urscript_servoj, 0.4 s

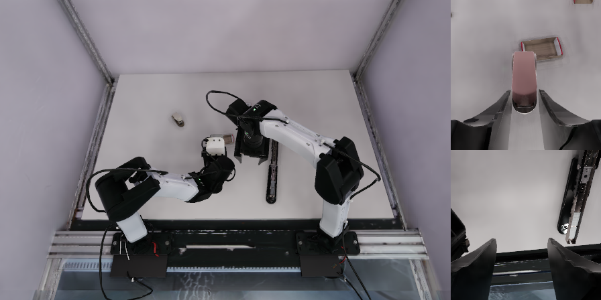R joints 42 107 93 -70 7 50, 256 -63 133, 17 -2 -99, -12 -99 0, 52. L joints -58 99 38 29 -53 -26, 307 59 77, 95 0 -31, 0 -100 0, 26. Camera -167 -6 957, 49 3 -87, 0 -100 -3
servoj([0.7389, 1.8592, 1.6190, -1.2221, 0.1292, 0.8671]) # right
rq_move(101) # right
servoj([-1.0106, 1.7246, 0.6556, 0.5147, -0.9283, -0.4504]) # left
rq_move(177) # left

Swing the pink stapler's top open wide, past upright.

rq_move(105) # right
servoj([-1.2250, 1.6430, 0.6218, 0.2951, -1.0797, -0.6464]) # left
rq_move(255) # left
